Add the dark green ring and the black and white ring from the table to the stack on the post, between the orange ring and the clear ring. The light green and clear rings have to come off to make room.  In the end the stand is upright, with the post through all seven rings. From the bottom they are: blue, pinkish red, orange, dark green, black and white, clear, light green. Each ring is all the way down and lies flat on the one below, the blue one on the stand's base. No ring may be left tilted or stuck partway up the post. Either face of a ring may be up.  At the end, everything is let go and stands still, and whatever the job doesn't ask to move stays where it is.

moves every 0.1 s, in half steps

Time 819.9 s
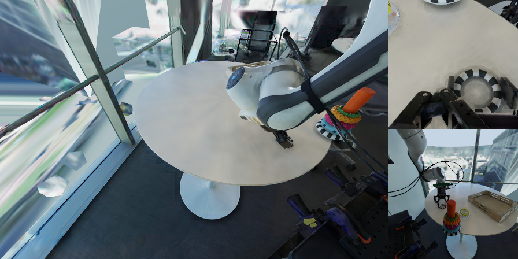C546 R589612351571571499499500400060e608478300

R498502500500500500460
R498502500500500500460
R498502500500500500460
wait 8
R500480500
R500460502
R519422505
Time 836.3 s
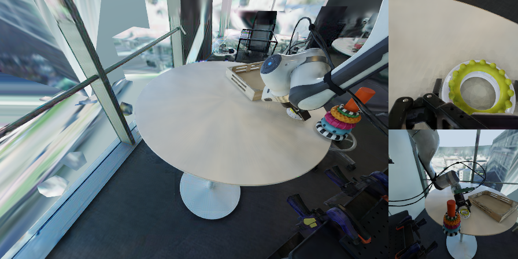C546 R620614391568571517524500403088e618480309

R500496500
R500496500
R500496500500500500460
R500496500500500500460
R500496500500500500460
R502496498500500500460
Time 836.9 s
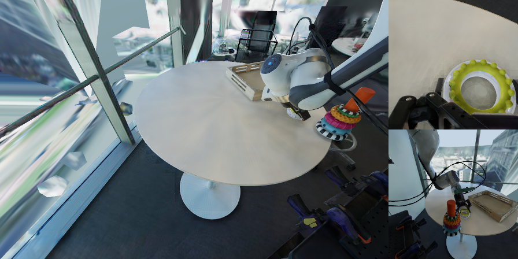C546 R620613391568571517524500403084e618480309

R502496498500500500460
R502496498500500500460
hold
hold
hold
hold
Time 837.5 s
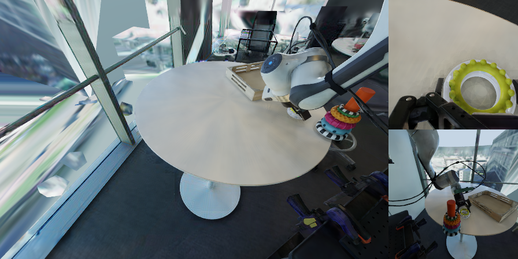C546 R620613391568571517524500403084e619479309

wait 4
R498480502
R500460502
R502422498500502498490
R505388493498504498490
R507362484496508499490
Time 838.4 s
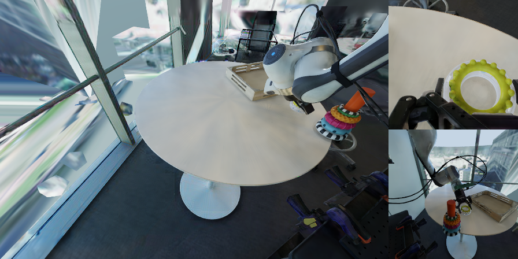C546 R620603393569570519524502403084e621475305

R508350476494512501490
R511348470492514501490
R512350465492516501490
R515358457492516501490
R518362452492518503490
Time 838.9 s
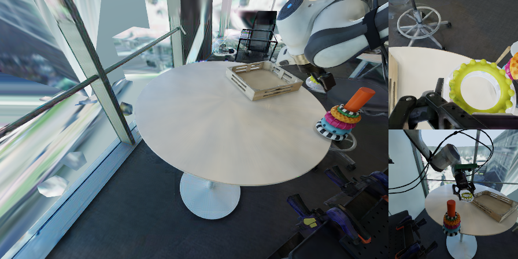C546 R623574390571569513515503401084e627465293

R530374438492518503490
R540384426492518503490
R548420414492516503490
R553452407491514506490
R552476405491514506490
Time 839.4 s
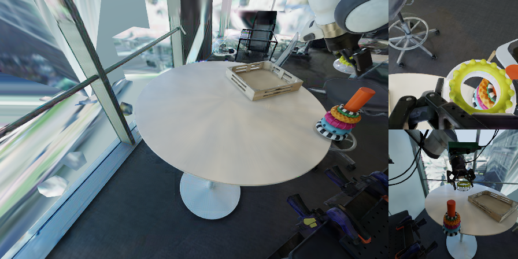C546 R632555380572569506505503400084e634457280

R551500412491512504490
R543512421492510503490
R535520433495508505490
R525522445497508505490
R517520456497506507490
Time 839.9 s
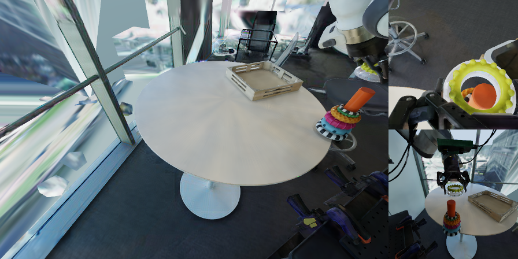C546 R641556368573568501501500400084e639454272

R509522470499506506490
R502522479499504508490
R498524486499504508490
R496524491499504506490
R497524492499504506490
